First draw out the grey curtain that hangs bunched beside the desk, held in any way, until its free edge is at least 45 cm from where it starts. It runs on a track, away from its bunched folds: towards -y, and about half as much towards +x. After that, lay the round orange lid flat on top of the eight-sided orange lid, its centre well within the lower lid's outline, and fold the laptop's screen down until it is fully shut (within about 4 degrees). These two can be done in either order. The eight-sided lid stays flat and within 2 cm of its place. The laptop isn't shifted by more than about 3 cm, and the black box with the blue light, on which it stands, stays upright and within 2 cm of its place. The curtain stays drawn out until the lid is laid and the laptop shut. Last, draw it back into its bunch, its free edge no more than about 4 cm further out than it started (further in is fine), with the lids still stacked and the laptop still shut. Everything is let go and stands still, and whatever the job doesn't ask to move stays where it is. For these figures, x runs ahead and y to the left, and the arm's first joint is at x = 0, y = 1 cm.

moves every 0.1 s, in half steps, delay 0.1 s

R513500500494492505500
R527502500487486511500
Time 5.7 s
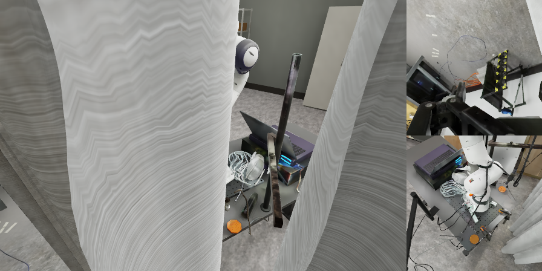C533 R400564389453588505529521406087e529535453

R548504503476472520500
R573504509467464527500
R591504514460456533500
R604506514458454533500
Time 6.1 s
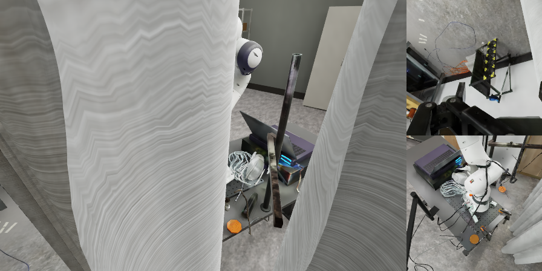C533 R403563387446584491537515408087e535539460

R606510502457454534500
R600510491457452534500
R593510477457452534500
R586508467457452534500
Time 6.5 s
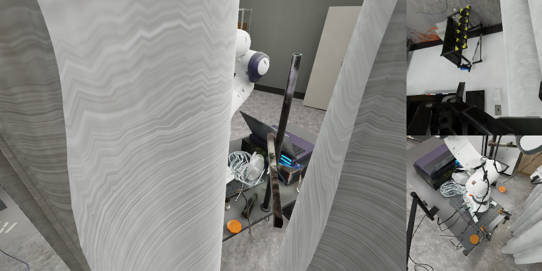C533 R415563387438569463555505417087e547552479

R581506461457454534500
R578502460458454533500
R568502467465460528500
R561500475470466521500
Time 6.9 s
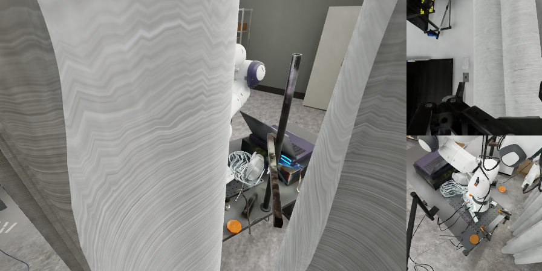C533 R425564380439550438572501430087e547565495

R543496488478478515500
R528494498486488509500
R515492504492494506500
R510492506494496505500
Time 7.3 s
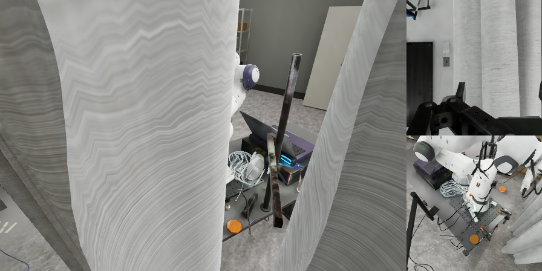C533 R430565377443540428579500438087e544572503

R507492505495498504500
R507492505495498503500
R507494505
R507496505
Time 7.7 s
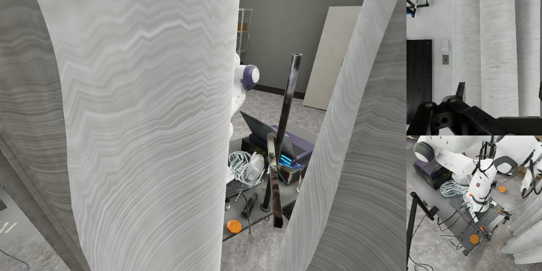C533 R430564377444539427579500439087e544573504

R504498505
hold
hold
hold
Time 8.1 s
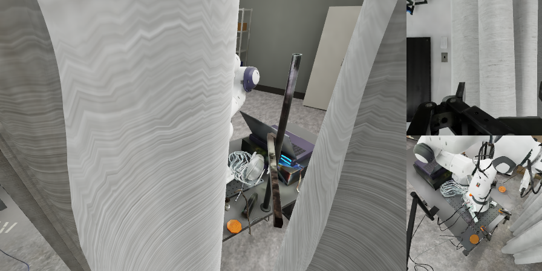C533 R432564378444537426579500439087e545575505

R496502500
R496502500
R496502500
R496500500
R496500500
R497500499
hold
R483500479
R469500459
R450502433
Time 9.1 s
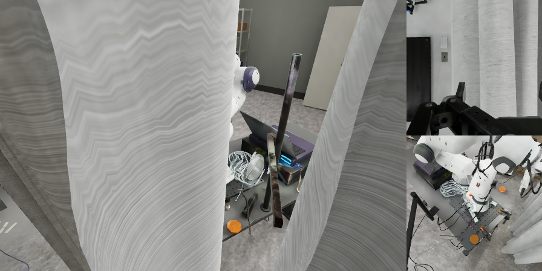C533 R431563378443537426579499439087e544574504

R437502411
R429500394
R425496383
R432494391
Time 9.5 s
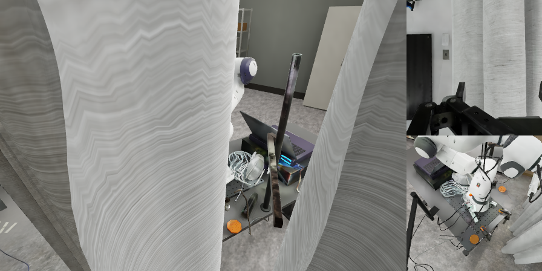C533 R424565370442536427579500438087e538562498

R439492401
R459492429
R500500500500500500500
R500500500
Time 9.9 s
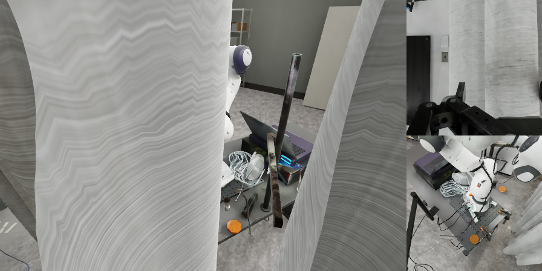C533 R417566361442538427579501438087e529549490

R506502504
R507500501
R509500500
R510498497
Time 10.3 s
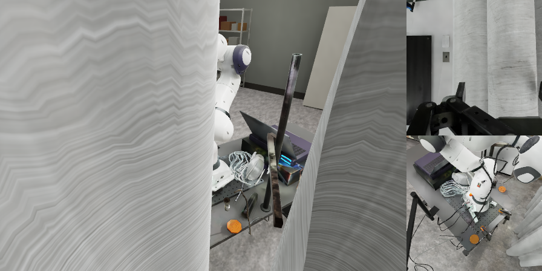C533 R416566361442538428578501438087e528548489

R510498497
R510498497
R510498497
R510498497
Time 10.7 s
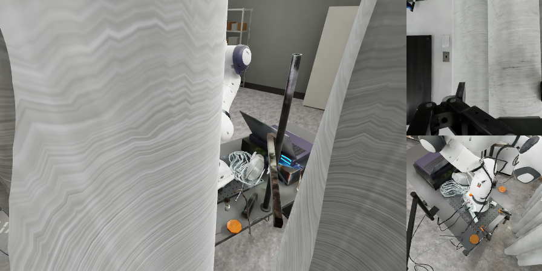C533 R416566361442537428578501438087e528548489

R510498497
R507498497
R507498497
R505498497
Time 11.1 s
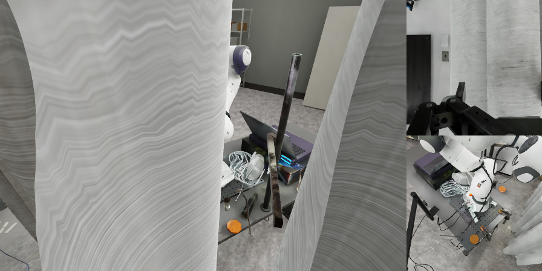C533 R417566361442537427579501438087e528549490

hold
hold
hold
hold
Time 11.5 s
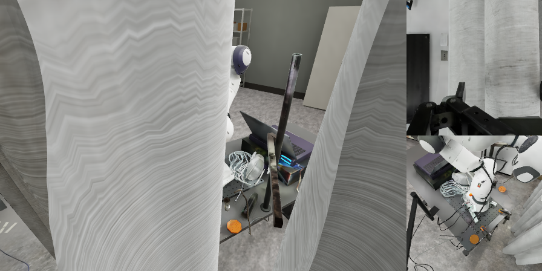C533 R417566361443537427579501439087e528549490

hold
R502500495501500497500
R506498490
R504496485500498496500
R500496482
R494496478
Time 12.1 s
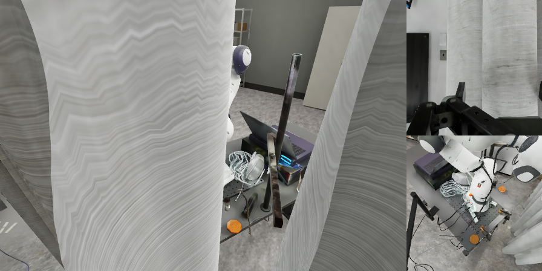C533 R418566360443537427579502439087e528549490

R487496477
R484496481
R481498483
R481498485
